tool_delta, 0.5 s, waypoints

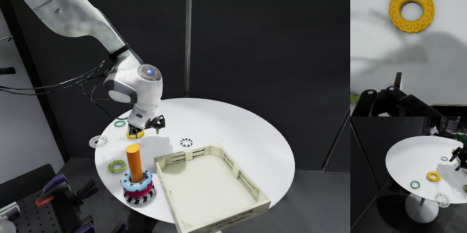R -125 462 651, -15 91 38, 92 -1 38, 88. Camera 536, 0 49 87, 100 0 0

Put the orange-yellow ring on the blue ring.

R557473561502502499500
